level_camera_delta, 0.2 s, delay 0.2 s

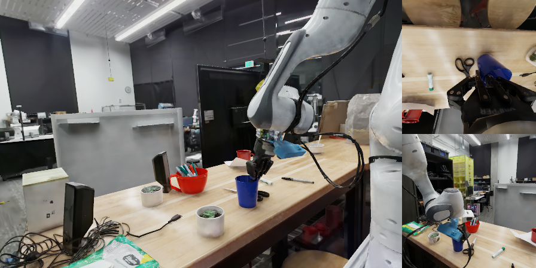R 178 256 720, -27 95 18, -77 -10 -63, 14. Camera 331, -1 10 99, 100 5 0

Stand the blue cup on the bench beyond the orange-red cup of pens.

R497497504500500500486
